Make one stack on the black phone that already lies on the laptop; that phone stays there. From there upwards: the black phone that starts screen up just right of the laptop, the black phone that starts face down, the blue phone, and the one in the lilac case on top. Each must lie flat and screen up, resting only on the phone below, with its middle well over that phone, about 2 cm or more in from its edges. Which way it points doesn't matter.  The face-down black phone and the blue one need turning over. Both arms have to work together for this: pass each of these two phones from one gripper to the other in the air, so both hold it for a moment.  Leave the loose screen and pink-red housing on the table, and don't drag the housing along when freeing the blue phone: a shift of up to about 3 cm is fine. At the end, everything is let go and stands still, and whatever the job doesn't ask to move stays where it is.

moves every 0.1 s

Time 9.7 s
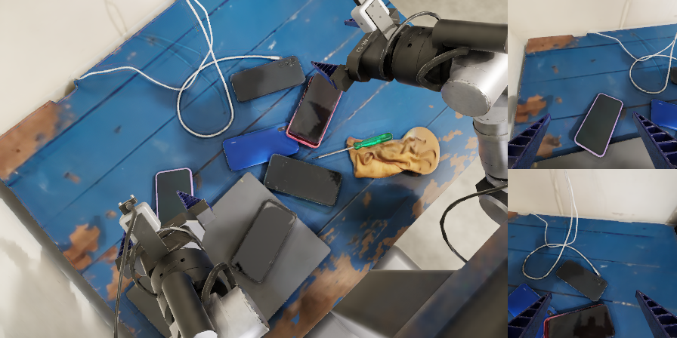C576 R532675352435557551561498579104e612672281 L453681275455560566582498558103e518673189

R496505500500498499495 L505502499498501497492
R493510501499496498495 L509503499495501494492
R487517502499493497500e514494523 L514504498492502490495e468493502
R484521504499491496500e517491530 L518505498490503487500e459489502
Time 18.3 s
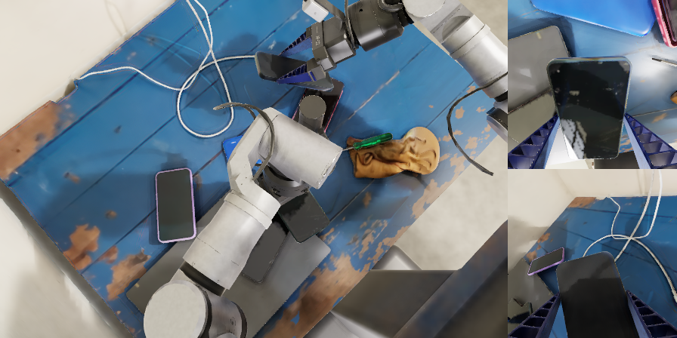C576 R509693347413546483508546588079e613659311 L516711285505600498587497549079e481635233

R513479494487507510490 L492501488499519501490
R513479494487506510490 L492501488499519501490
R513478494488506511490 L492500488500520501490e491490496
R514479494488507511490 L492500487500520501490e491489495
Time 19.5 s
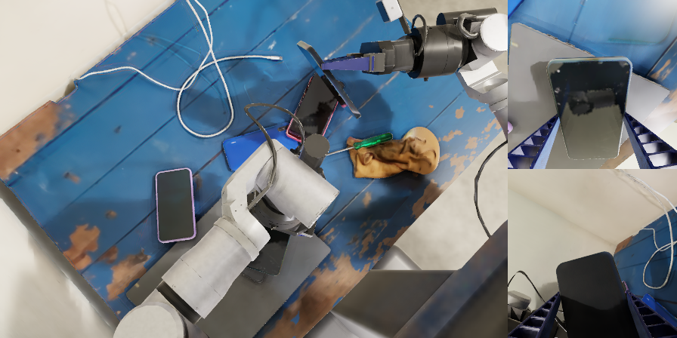C576 R525670337400498495496587549079e625669286 L507713270498600493595499468079e473629226

R509487497494504506490 L495502493500511501490
R507489498495503505490 L497507495500507501490
R507487498494503506490e512498491 L497511496500507500490
R507490497494503505490e515497491 L498512494499507500490
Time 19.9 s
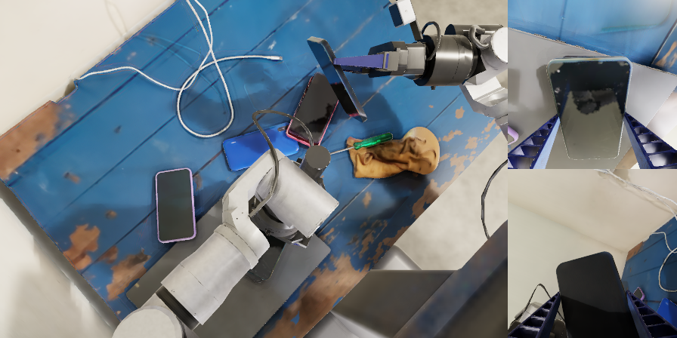C576 R529665336401488501489591540079e628670279 L506716267497600494589500453079e472629225

R505494497495502503490 L497510495499505501490
R504493498497502503490 L497507497500504500490
R503493499497502503490 L500506499
R504493499497502503490e511496498 L499506499
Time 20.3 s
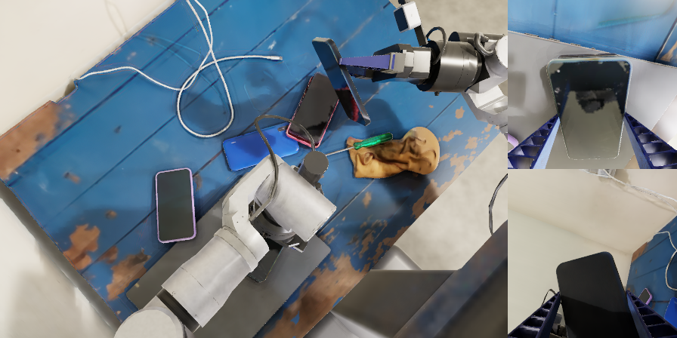C576 R530663335401484505487593535079e630669276 L505719267496600494586500449079e472630224

R504493499497502503490e514496499 L499507499
R503495497498501501490 L500507499
R503494497498501502490 L500507499
R502495499 L500504500
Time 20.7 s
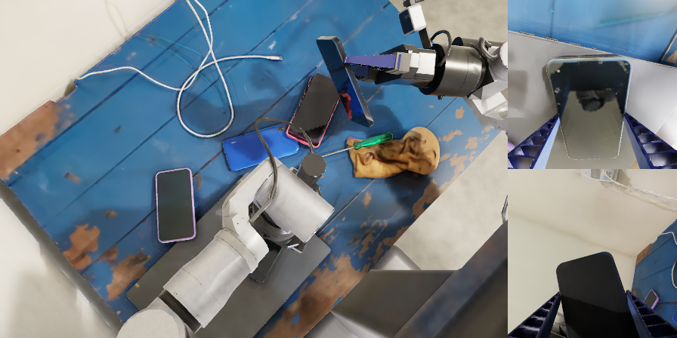C576 R532662334402482507485594532079e634668275 L505721266496600494586500449079e473631224

R501497500
R500497501e506498503
R500497501e505498503
hold
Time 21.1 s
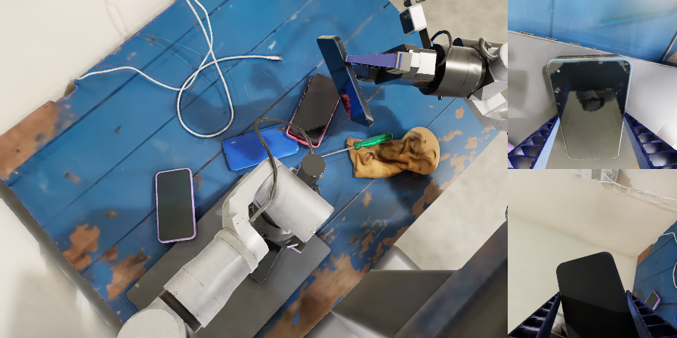C576 R532661334402481507485594532079e634668275 L505721266496600493586500449079e473631224

hold
R501498500
R500498500
hold
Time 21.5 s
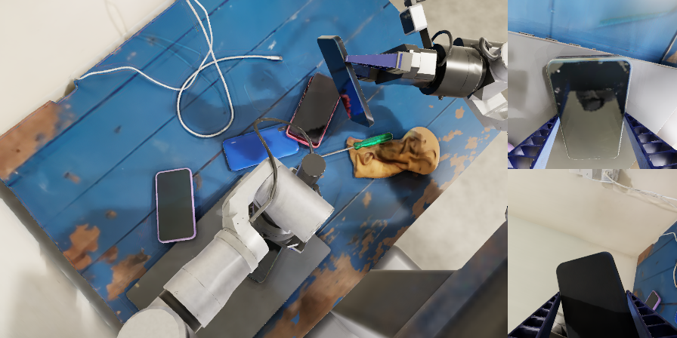C576 R532661334402481507484593532079e634668275 L505721266496600494586500449079e473631224

hold
hold
hold
L500500500500500500525
L500500500500500500526
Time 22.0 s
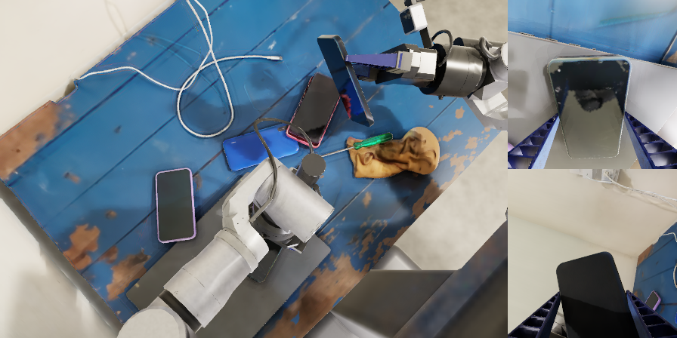C576 R532661334402481507484593532079e635668275 L505721266496600494586500449090e473631224

L500500500500500500522
hold
hold
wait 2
L501488500
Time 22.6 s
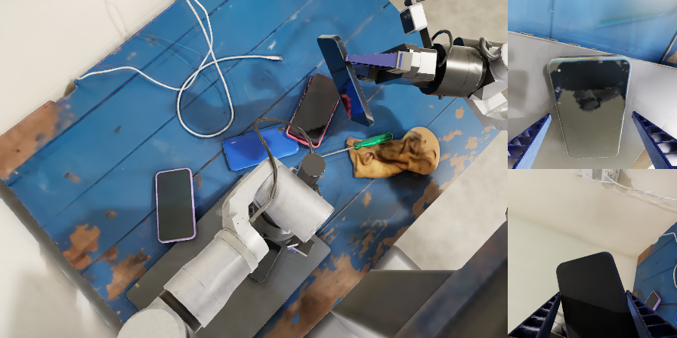C576 R532661334402481507484593532079e635668275 L505721266497600493586500449103e472630224

L501477500
L503468511503498493500
L506466520506496486500
L507470525508495483500
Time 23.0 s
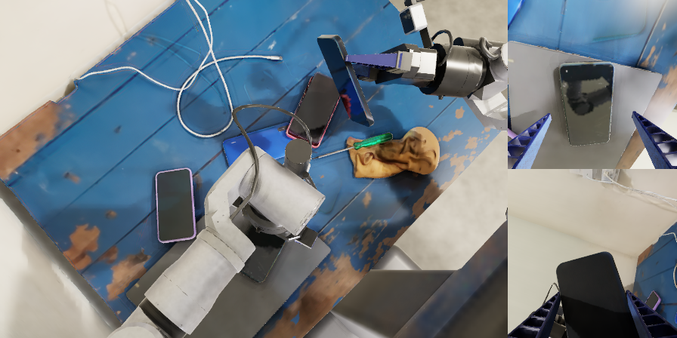C576 R532661334402481507484593532079e635668275 L508710270507600497587492451103e470626222

L508476525507495482500
L507480523506495482500
L506481524507494483500
L507483523507494482500e500511489
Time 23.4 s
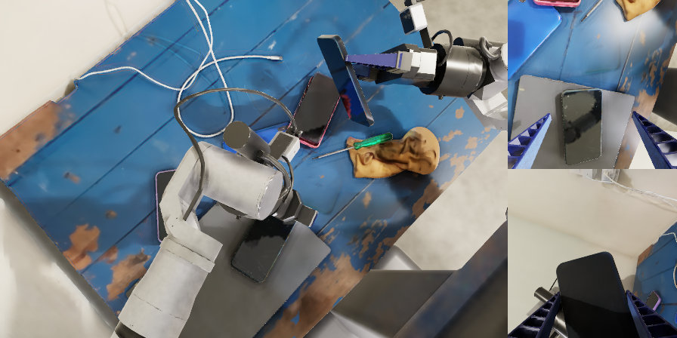C576 R532661334402481507484593532079e635668275 L512700281536593509585472454103e468626217

L507483523506494482500e502514491
L508483523506494482500
L509482524507495482500
L508483523507495482500
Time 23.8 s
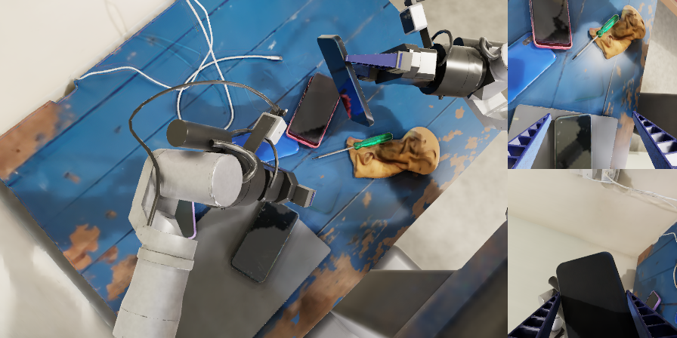C576 R532661334402481507484593532079e635668275 L517693290558579520578455456103e469631215

L508483524506495482500
L508483524506495481500
L508482524506494481500
L507483523506494482500
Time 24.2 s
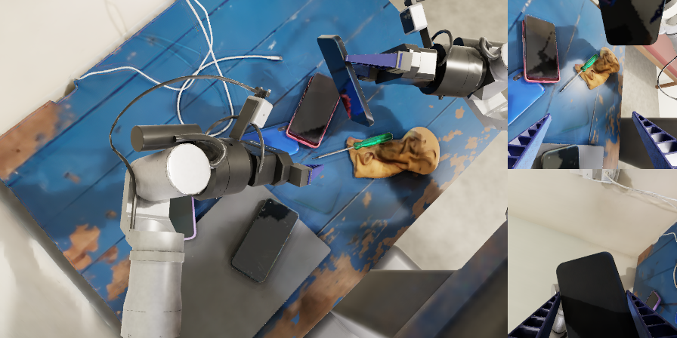C576 R532661334402481507484593532079e635668275 L521685300575559531566440456103e472637216

L508482523506495482500
L508482523506495482500
L508483523506495482500
L508483523506495481500
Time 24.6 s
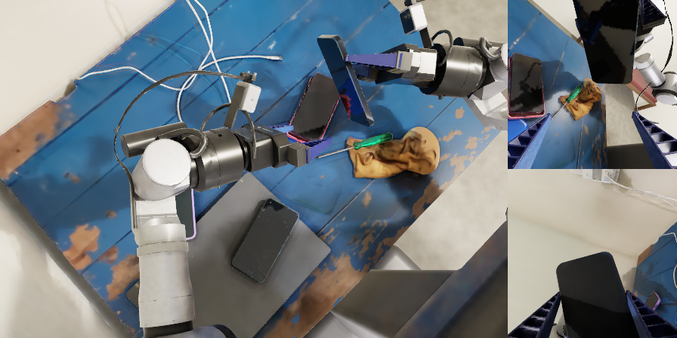C576 R532661334402481507484593532079e635668275 L525677310585534541552429453103e478642221

L508483523506495481500
L508483523506495482500
L509482524506495482500
L513487522504497486500
